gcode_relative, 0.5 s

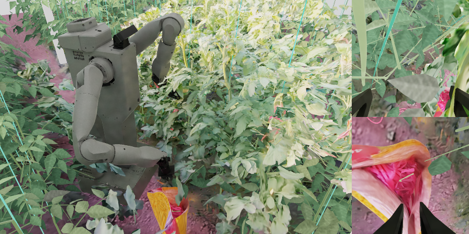R 462 -221 453, 16 19 -97, 93 31 21, 19. L 367 233 781, 78 -4 -62, 26 -89 38, 89. Camera 882 -1287 1715, -28 78 -56, 94 33 0

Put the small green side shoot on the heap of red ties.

T1 G91 G1 X-0.1 Y-0.1 Z0.3 A0.0 B0.0 C0.0 S20.4
